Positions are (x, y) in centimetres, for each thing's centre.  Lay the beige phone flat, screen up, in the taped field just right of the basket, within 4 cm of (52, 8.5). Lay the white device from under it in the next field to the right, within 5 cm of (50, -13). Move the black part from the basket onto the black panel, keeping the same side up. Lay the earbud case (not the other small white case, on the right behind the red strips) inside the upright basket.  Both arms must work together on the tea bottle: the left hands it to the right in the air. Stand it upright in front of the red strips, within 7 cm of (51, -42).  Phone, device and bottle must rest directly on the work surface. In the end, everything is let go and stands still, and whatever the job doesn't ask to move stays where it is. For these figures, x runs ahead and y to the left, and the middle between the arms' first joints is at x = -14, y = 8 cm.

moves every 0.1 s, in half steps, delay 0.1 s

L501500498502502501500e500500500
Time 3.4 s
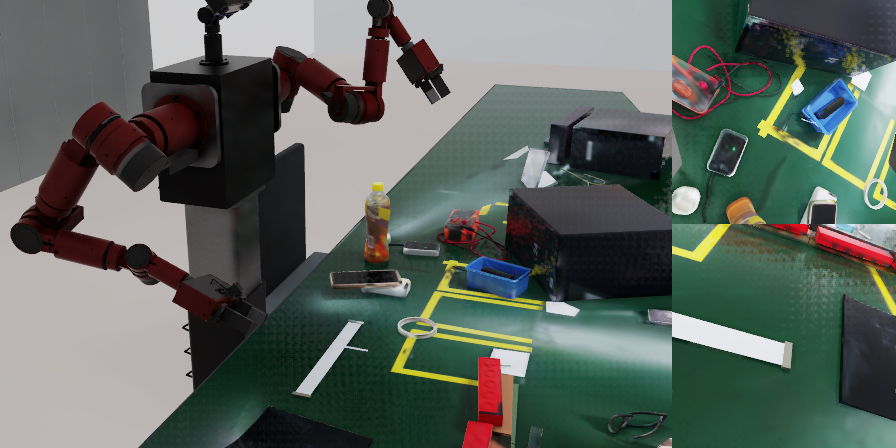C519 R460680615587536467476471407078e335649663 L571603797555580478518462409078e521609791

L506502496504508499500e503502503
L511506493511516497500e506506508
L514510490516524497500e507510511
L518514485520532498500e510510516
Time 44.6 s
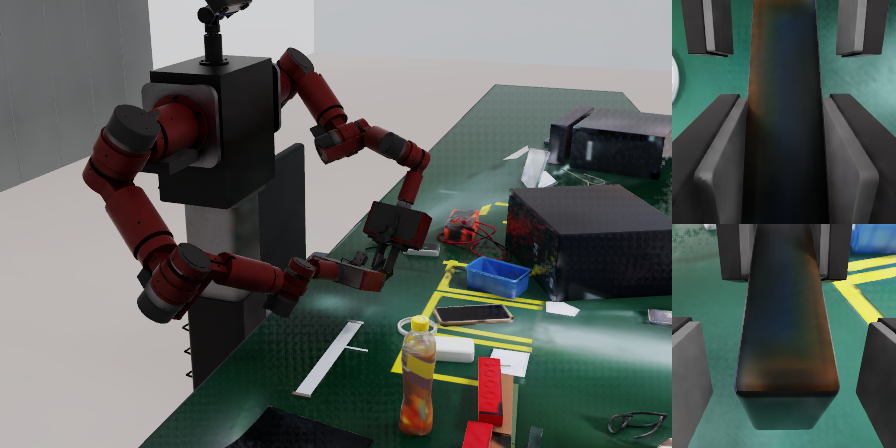C519 R521690693556540573579500439050e429644602 L526688699465582454420500561024e515627788

hold
R500500500500500500460
R500500500500500500460
R500500500500500500467
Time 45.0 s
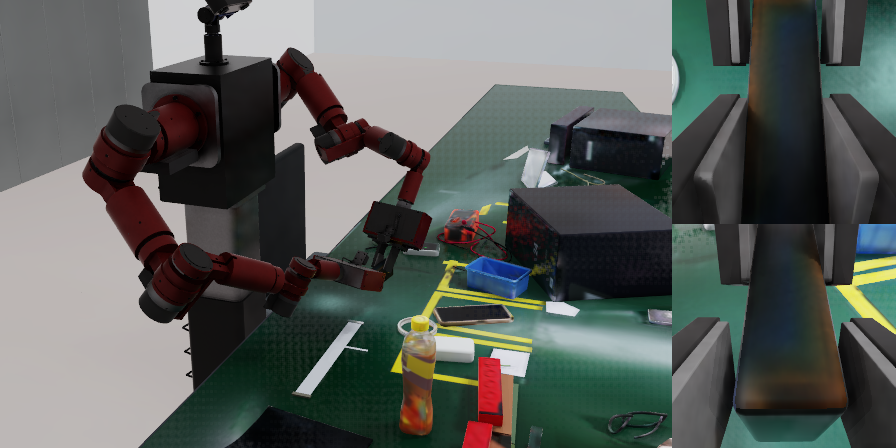C519 R522690693556540573579500439024e429644602 L526688699465582454421500561024e515627788

R500500500500500500477
R500500500500500500477
R500500500500500500477
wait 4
L500500500500500500525
L500500500500500500525
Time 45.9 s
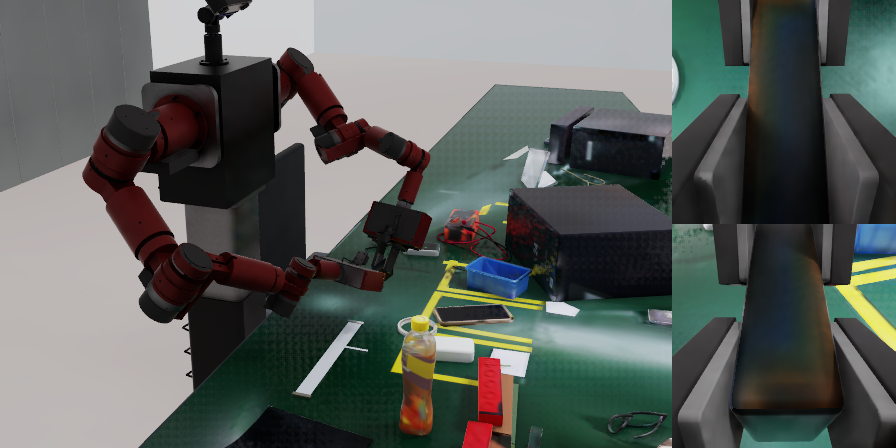C519 R522690693556540573579500439023e429644602 L526688699465582454420500561027e515627788

L500500500500500500517
hold
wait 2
L504486508
L510474514
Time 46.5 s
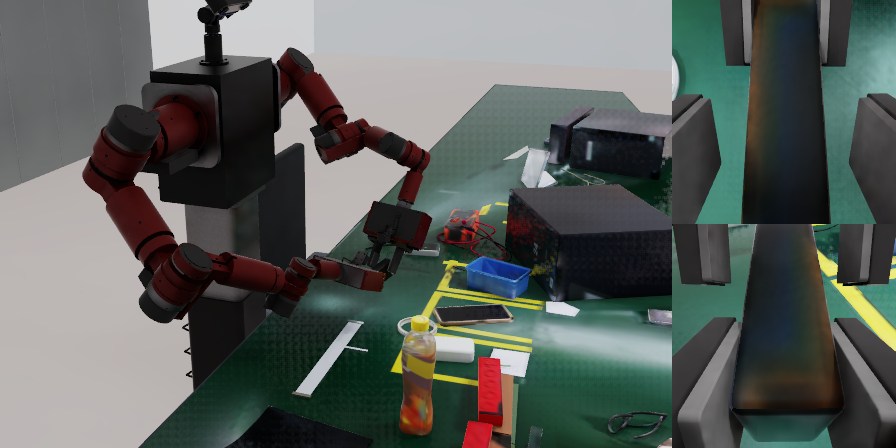C519 R522690693556540573579500439024e429644602 L526687699465582454420500560048e515627789

R494502481499506502490 L522464535497498501500
R487502462499512502490 L529452554495496503500
R476504425499524502490 L530474588487488506509
R466506396499534502490 L529494612482484511509
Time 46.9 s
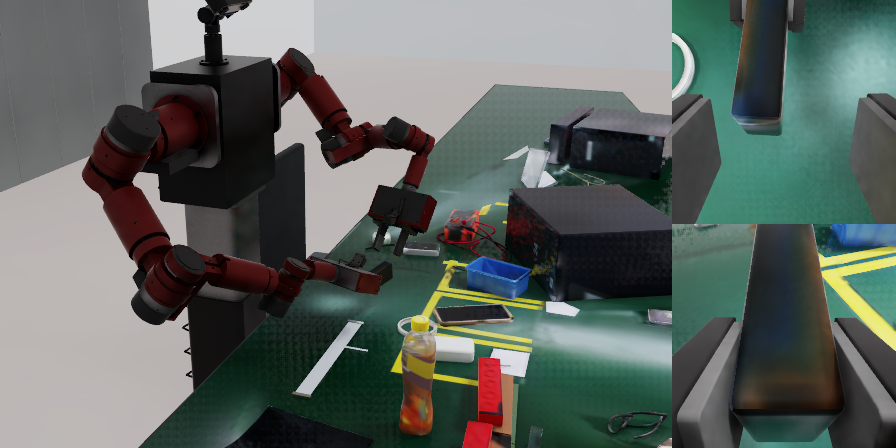C519 R520690687560541568575500434024e424645599 L530678708465579450419501559051e518633799

R458510379499540504490 L524516632481482513508
R455510374501542504490 L523518636482480511505
R455510374501542504490 L518522638484480510507
R455514374500542506490 L514524639487482508505
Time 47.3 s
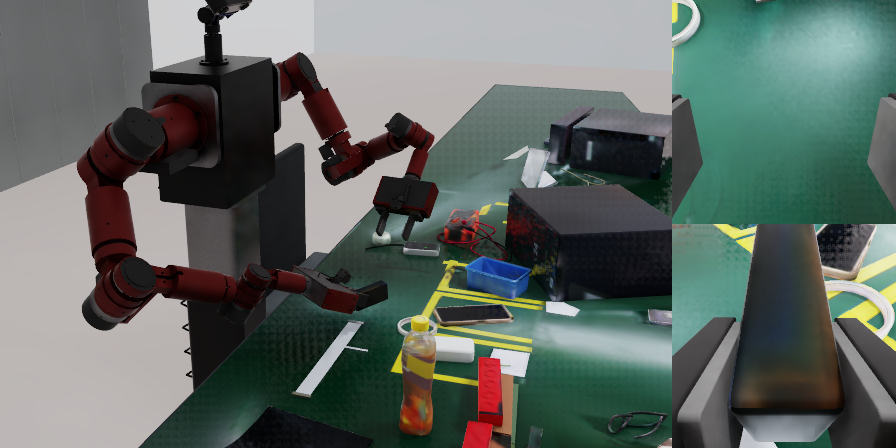C519 R511691659579543544549501413024e399648592 L535679738467566433411502546066e514654830

R452512375501542504490 L509526640490484505506
R452512375501542504490 L507524639492484504505
R452514377500542506490 L503526638496484505500
R454512378499540504490 L500526637499486504500
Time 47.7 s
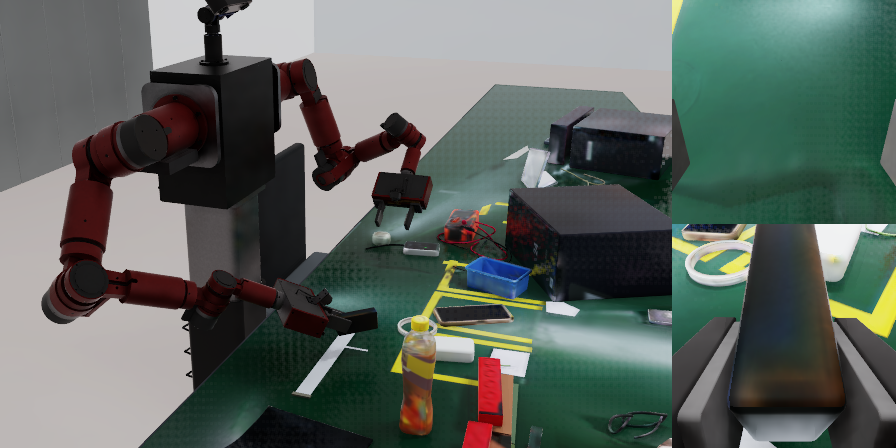C519 R502693632588545517519502402024e379648593 L537683766473560425406502535072e503662853

R454512378499540504490 L495526637502488501500
R452514375501542504490 L495526639504488501500
R454510378501540504490e448502523 L492526634506488500500
R455512380501540504490 L489528629509490499500
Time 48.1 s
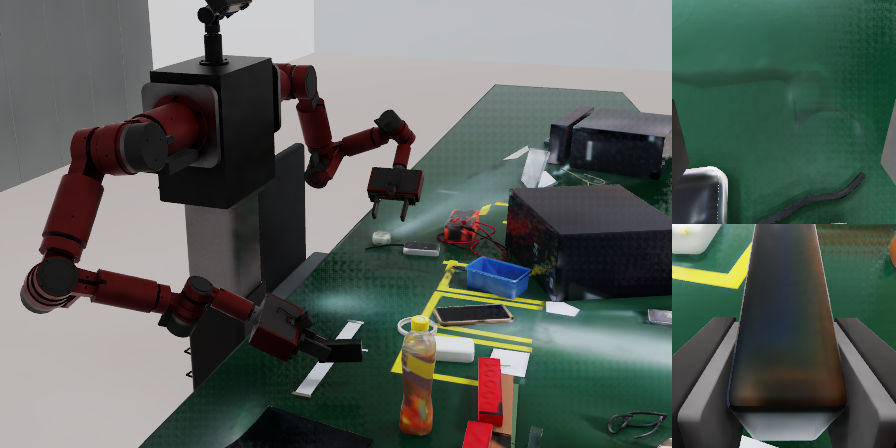C519 R493694604588547490488501401024e366648596 L536687795479561424404501527072e492662870

R456512378501542503490 L490520596508494501500
R455510380499540504490 L493514561506496502500
R455510380499540504490 L496508530
R459510386499538502490 L499504508
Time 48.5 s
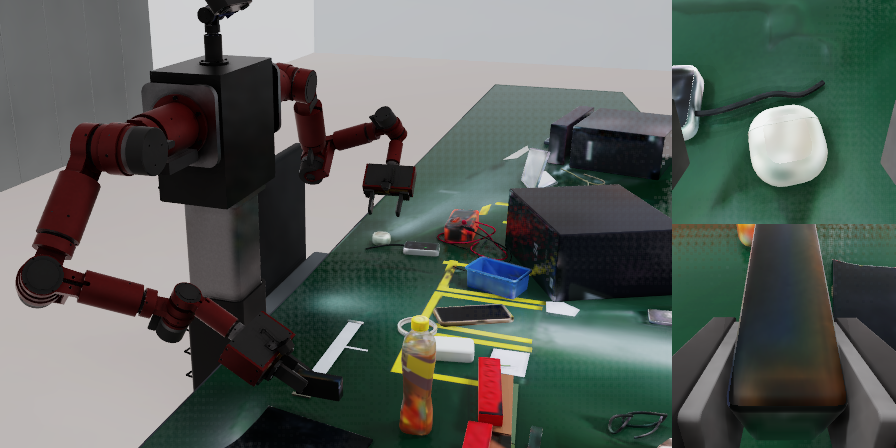C519 R484696581581549467461501408024e361648599 L535690809481564425403500525072e485661877

R469522414499528502490
R478532438499520502490
R489534469502510501490
R498532493e505526525
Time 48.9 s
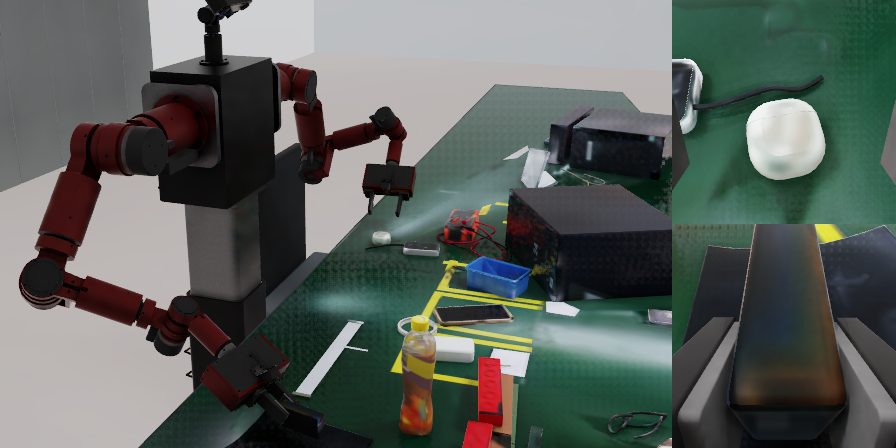C519 R478702564572550452444500417024e361651602 L535691810481564426403500524072e485661878

R499522497e503522522
R498512499
R500504500
hold
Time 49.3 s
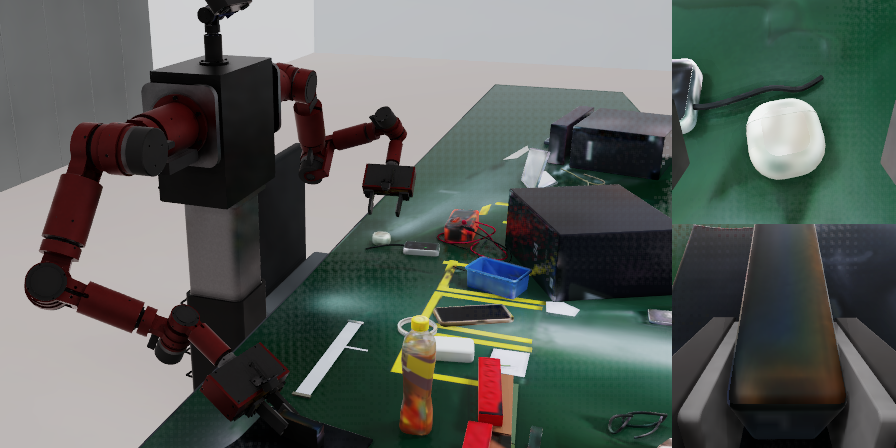C519 R478705564572550452444500417024e361654604 L535691810481564426403500524072e484661878

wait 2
R500500500500502500525 L497510495500498500505
R500500500500502500525 L496520492500498500505
R501500503500500500517 L495536484500496500500
L495550477
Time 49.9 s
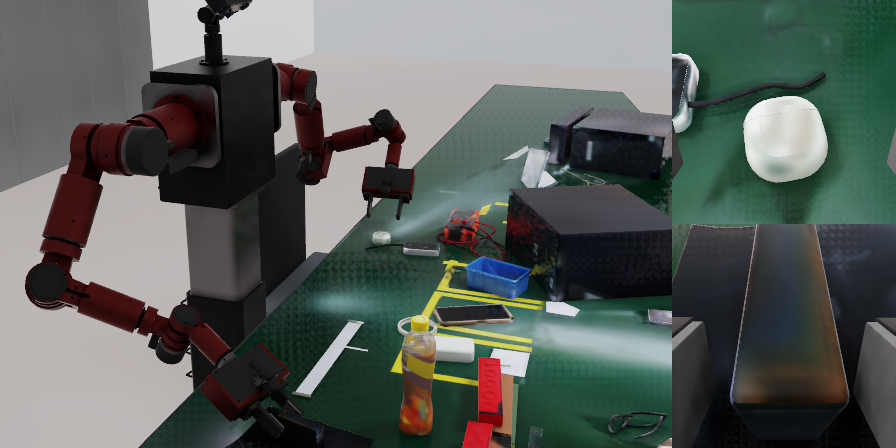C519 R478705564572550451444501417048e361654604 L534694808483564425403500523077e483662877

R492490504 L490546478499498502500
R484480510 L492540479
R468462519 L494536481
R458448526 L495530484
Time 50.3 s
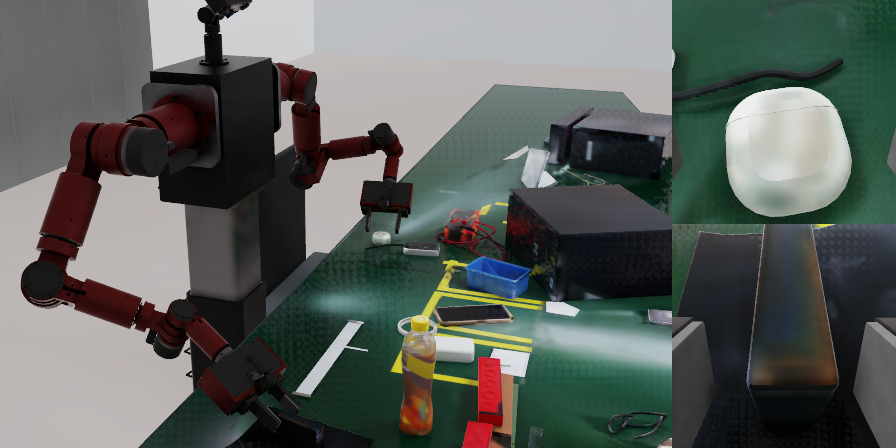C519 R475700566572550451443501418048e358651604 L533704804484564425402500521077e480665873

R465458522 L497522489
R476474515 L499514491e492510485
R487488506 L499506496e494508487
R495498503
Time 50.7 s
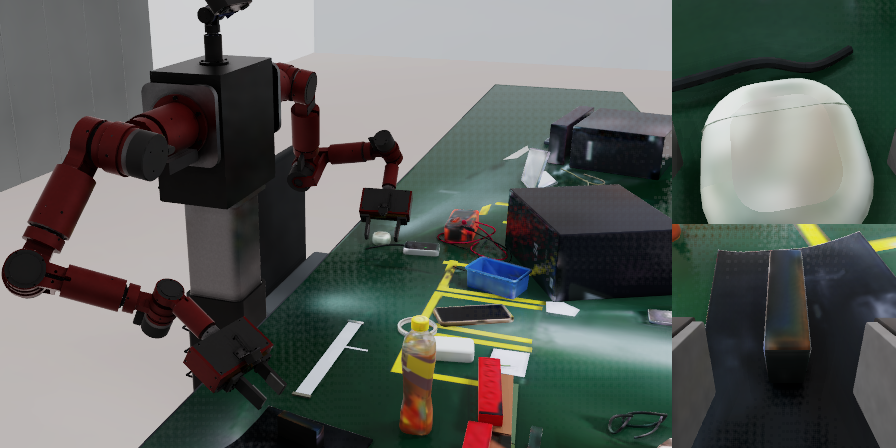C519 R470694569572550451444501417048e353646603 L533708802483564425402499522077e479667871

L501500498501498498460
L500500500501498498460
L498500499500500500460
L500500500500500500460
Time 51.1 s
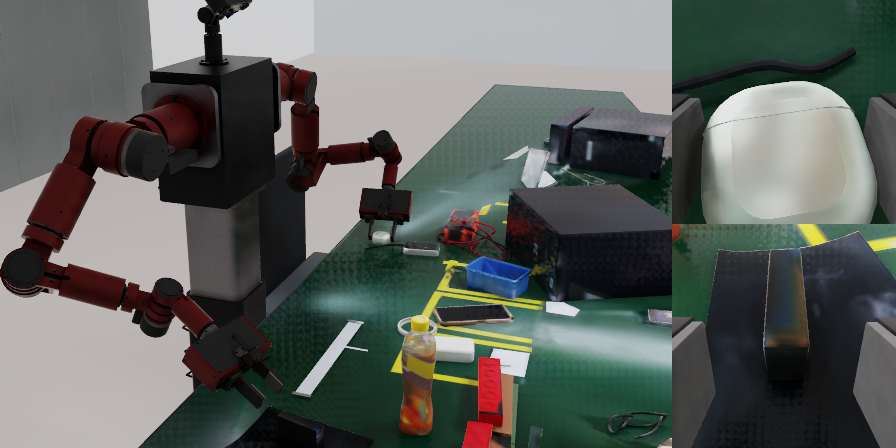C519 R470694570572550451444500417048e352646603 L533708802484564425402500521055e479667870

L500498500500500500460
L500500500500500500460
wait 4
L500486500
L500474500
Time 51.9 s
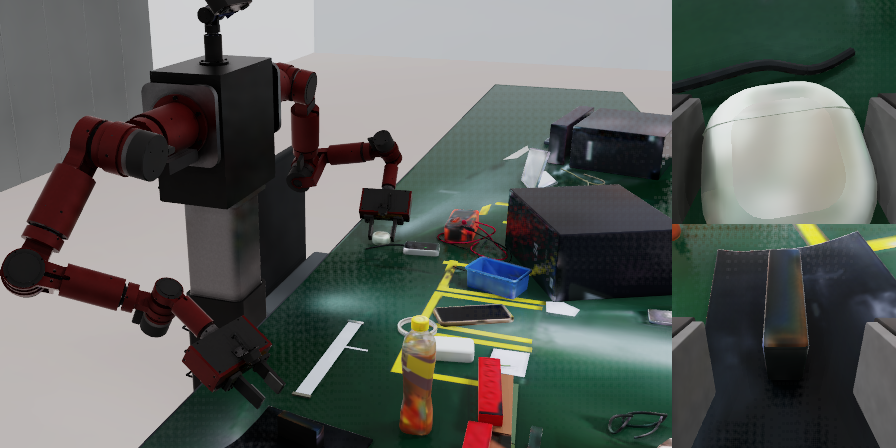C519 R470694570571550451443500418048e352646603 L532707802484564425402500521055e479667870

L514458488500496500490
L525446476500492500490
L550454449501484498490
L573468425501478498490
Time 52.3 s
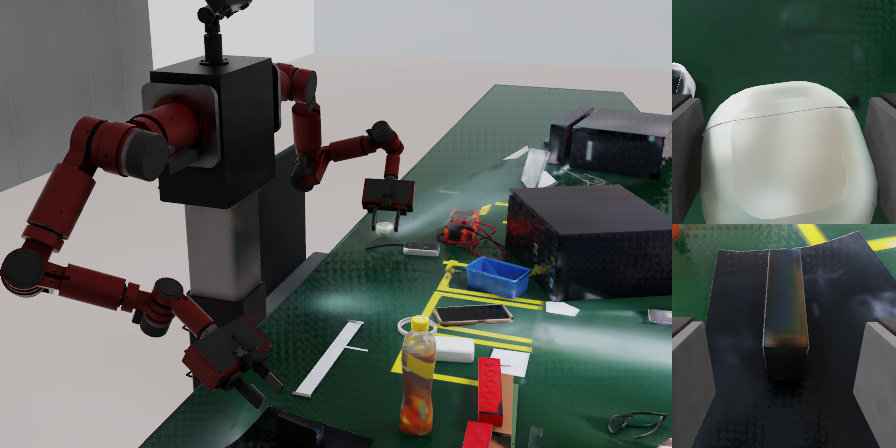C519 R470694570571550451443500418048e352646603 L537698798488565425401499516055e482667868

L582474411498474499490
L587478406498470499490e541512414
L587480402498470499490e537510407
L585480400498468499490
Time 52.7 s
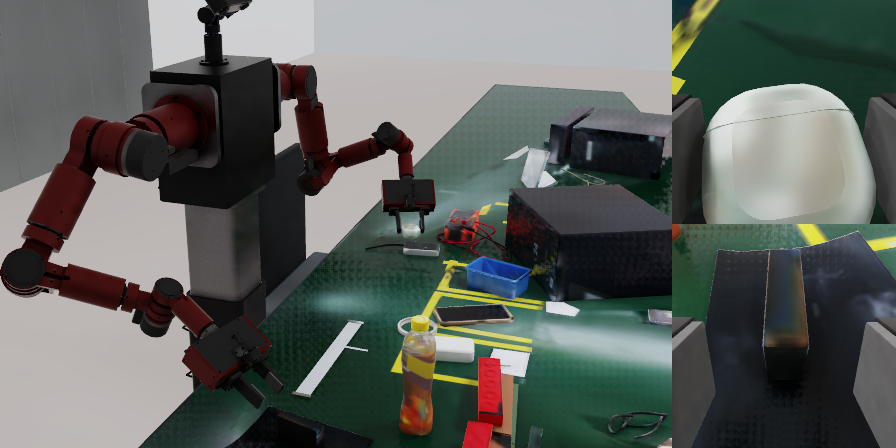C519 R470694570571550451443500418048e352646603 L555694780504565424400500494055e491669854

L582482403500466500490
L581482400500464500490
L580482398498462499490
L580484396498460499490
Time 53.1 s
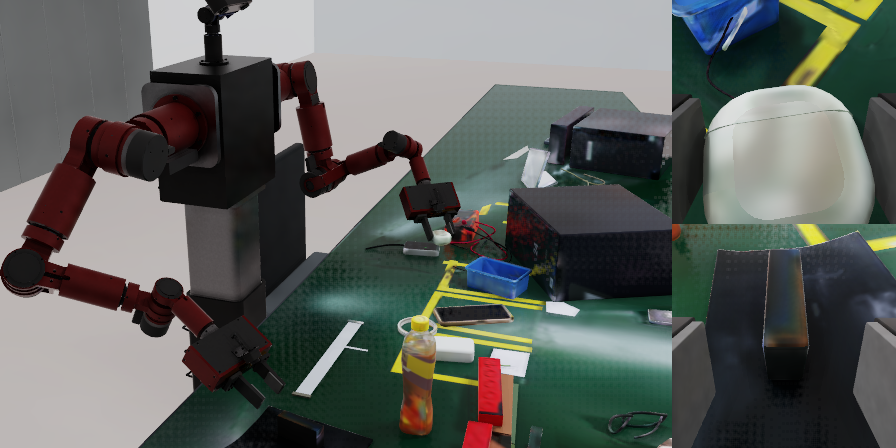C519 R470694570571550451443500418048e352646603 L574691760526566429406500466055e497668834

L578486395500458500490
L578486395500458500490
L573492398498458499490
L570496403500458500490
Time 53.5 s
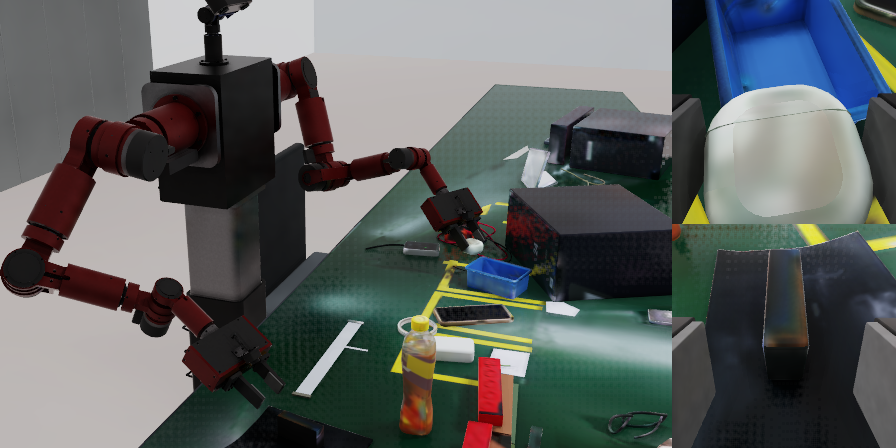C519 R470694570571550451443500418048e352646603 L592690740548566442423501436055e500661811

L547516427499472502490
L530528447497484501490e531454470
L521550475500492500490e529472495
L511556491
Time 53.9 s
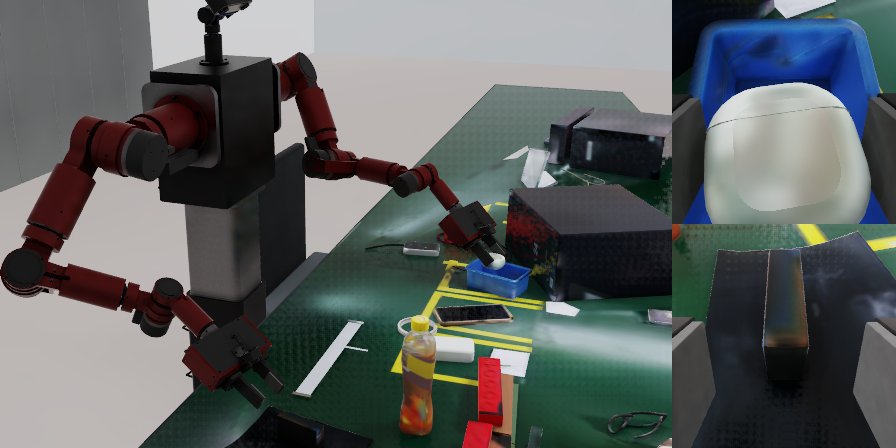C519 R470694570571550451443500418048e352646603 L602695727559565452437499422055e504650798

L507554498
L504542499
L502526501
L502514501
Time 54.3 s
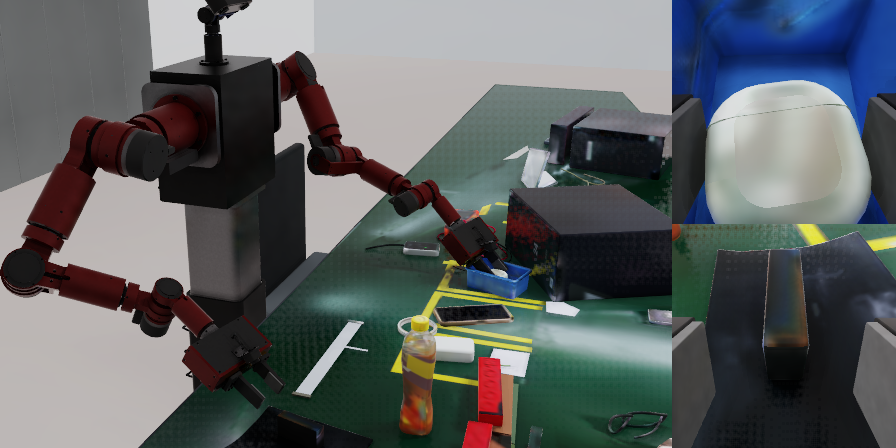C519 R470694570571550451443500418048e352646603 L603705725559565452437500423054e507647798

L502506501502500501514
L501502503502500501505
hold
hold
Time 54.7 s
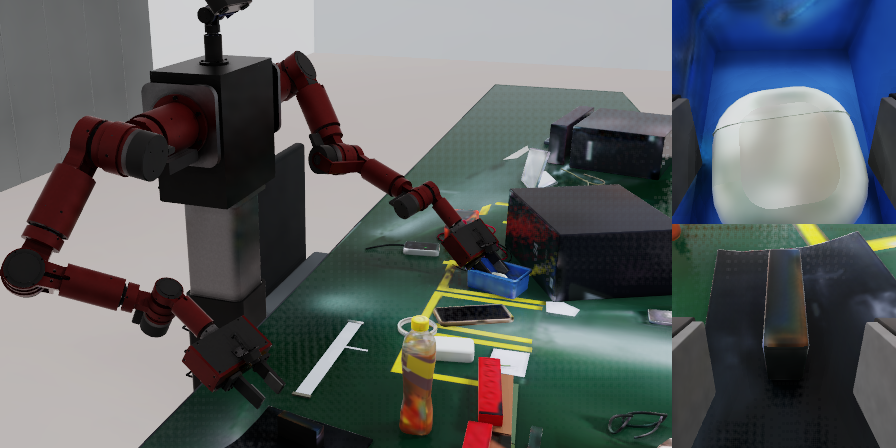C519 R470694570571550451443500418048e352646603 L604705725559566452437500422060e508646798

hold
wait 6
L497490503
L496480505
L492458504
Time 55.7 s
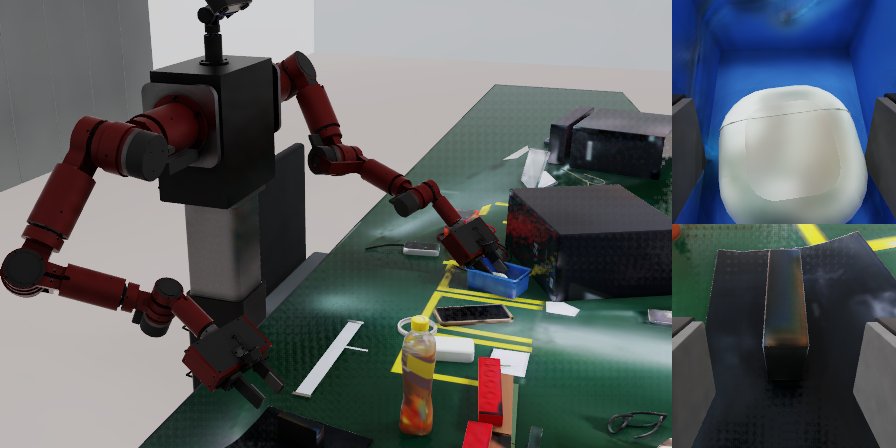C519 R470694570571550451443500418048e352646603 L604704726559566453437501422059e507647798

L487438506
L474424517
L462416526
L465434522e481530519
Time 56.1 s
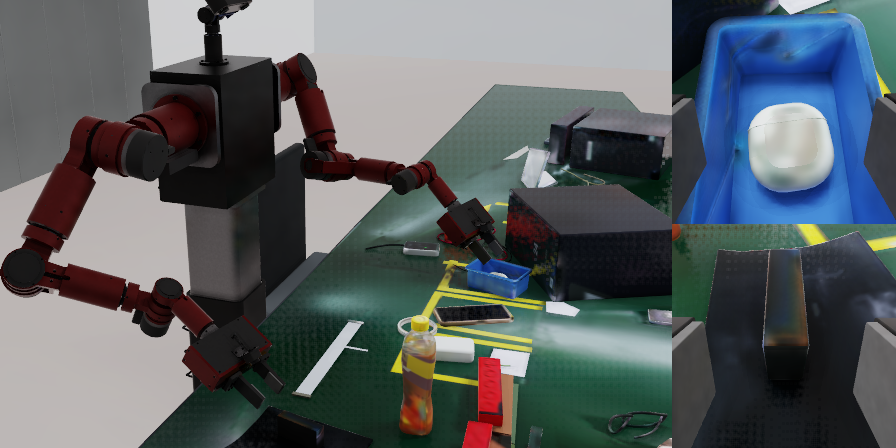C519 R470694570571550451443500418048e352646603 L600690730559566453437501422059e502652799

L473452519e493522521
L487478513
L497494501
hold
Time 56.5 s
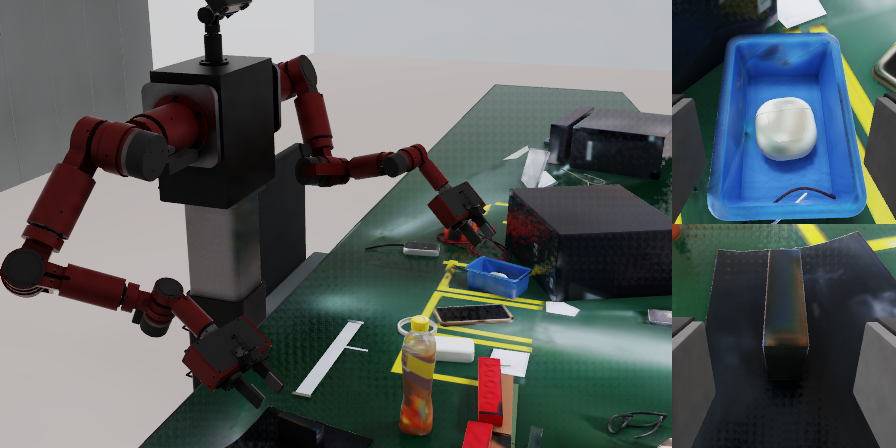C519 R470694570571550451443500418048e352646603 L595682733559566453437500422059e499656801

hold
hold
hold
hold
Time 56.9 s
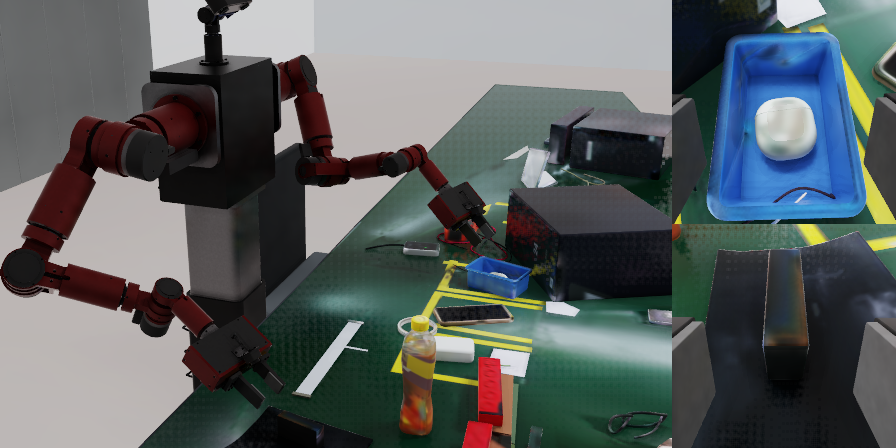C519 R470694570571550451443500418048e352646603 L595682733559566453437500422059e499656801

hold
hold
hold
hold
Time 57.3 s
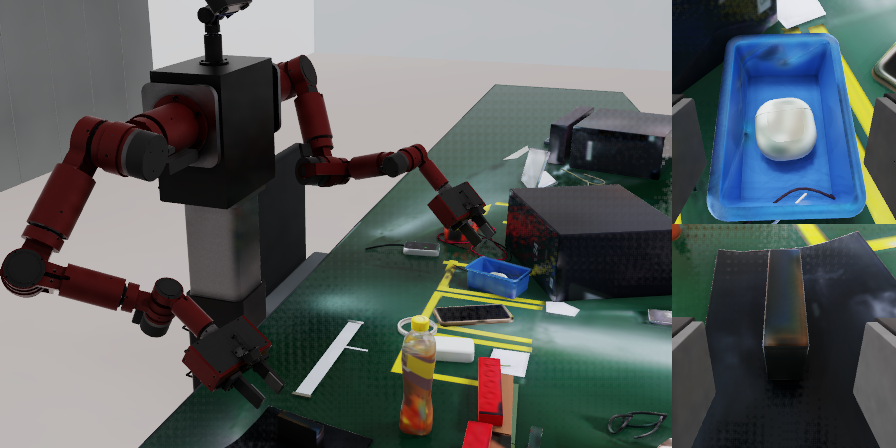C519 R470694570571550451443500418048e352646603 L595682733559566453437500422059e499656801

hold
hold
hold
hold
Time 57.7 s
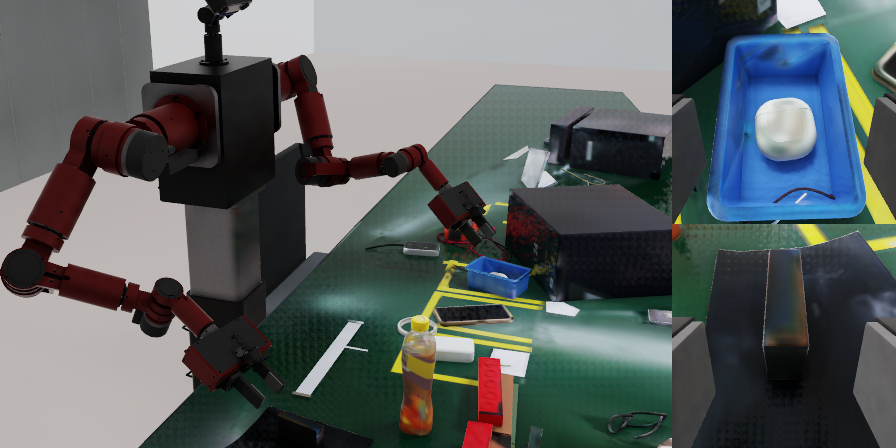C519 R470694570571550451443500418048e352646603 L595682733559566453437500422059e499656801

done
